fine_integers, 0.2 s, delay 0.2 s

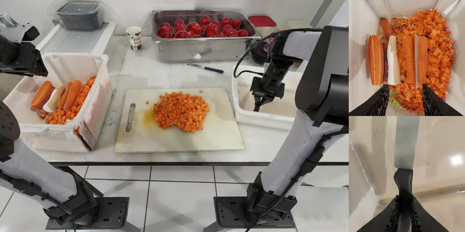R 356 -328 76, 6 -5 -100, -40 -91 3, 15. L 318 382 244, 40 -2 -92, -3 -100 1, 42. Camera -82 -2 562, 61 -1 -79, -1 -100 1
35570,-32799,7598,30314,-6381,1050,1516,31769,38199,24434,30587,-450,6376,4151

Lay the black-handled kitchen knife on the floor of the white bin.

36851,-33385,3946,30299,-6509,1887,0,31740,38279,24267,30600,-496,6320,4189
